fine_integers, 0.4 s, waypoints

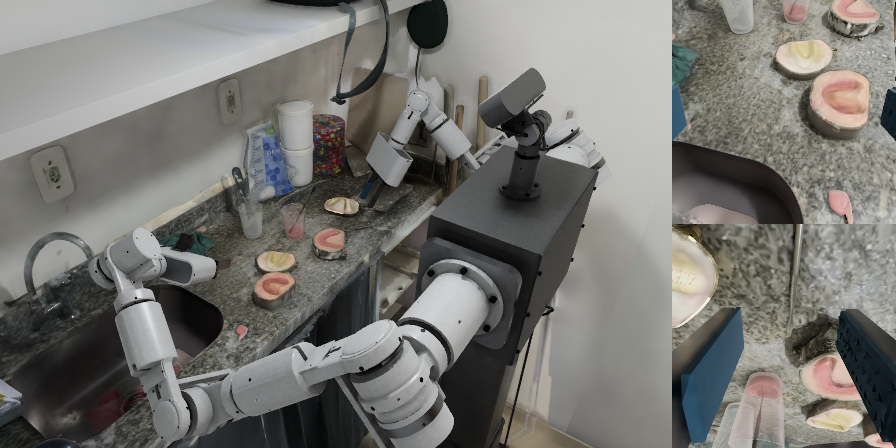R 517 -356 102, 26 33 -91, -84 54 -5, 43. L 583 203 204, 23 -82 -53, -97 -26 -1, 94. Camera -210 805 948, 48 -67 -56, -81 -59 0
51736,-35619,10174,-13280,23837,2283,4283,58320,20347,20376,18494,-14250,10337,9400

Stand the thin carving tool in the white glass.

52367,-34885,1501,-12782,24280,2898,4269,58308,20357,20365,18502,-14245,10327,9400
